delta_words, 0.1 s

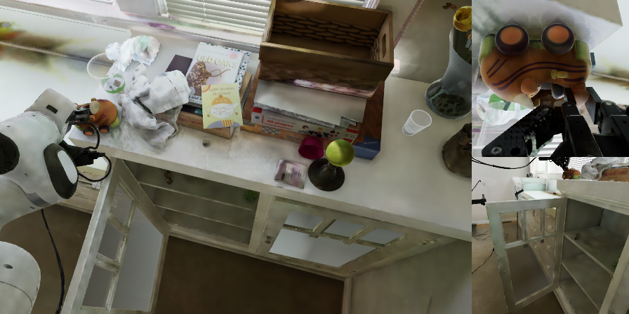R -434 661 481, -14 67 73, -98 0 -18, 19. Camera 1112, 0 89 46, 100 0 0

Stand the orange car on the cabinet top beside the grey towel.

R left 1 up 2 near 4 tipaway 0 close 19
